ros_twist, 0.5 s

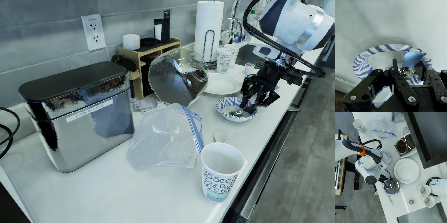R 471 40 37, 2 49 -87, -100 4 0, 38. Camera 77 558 410, 74 -38 -55, -45 -89 0

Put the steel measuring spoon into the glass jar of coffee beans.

twist: {linear: {x: -0.001, y: 0.000, z: -0.001}, angular: {x: 0.00, y: 0.00, z: 0.00}}
gripper: {position: 0.038}
